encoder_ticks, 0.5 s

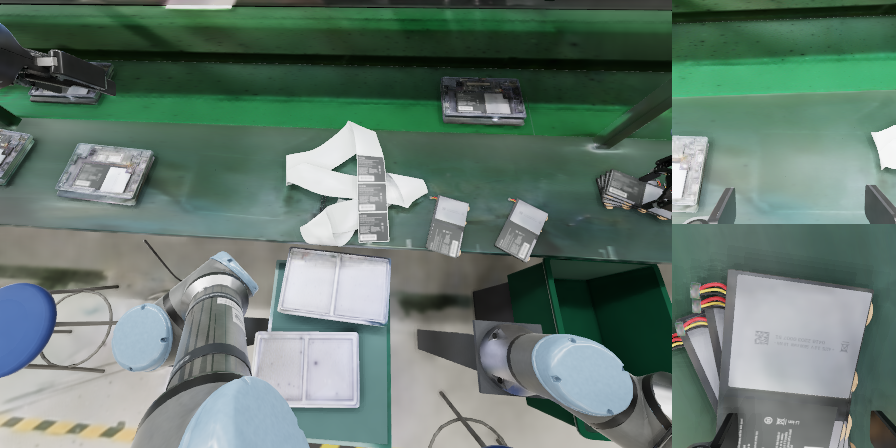R joints -121 -118 -100 -57 95 75, 443 -782 34, -2 12 -99, -96 28 6, 88. L joints -45 -53 -110 -87 70 43, 370 441 431, 48 0 -88, -2 -100 -1, 87. Camera 51 15 753, 33 6 -94, 7 -100 -4
666,706,909,1401,3132,2901,88,1540,1450,801,1061,2847,2533,87

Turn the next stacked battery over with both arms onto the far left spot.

674,682,960,1384,3070,3014,87,1540,1450,801,1061,2847,2533,87
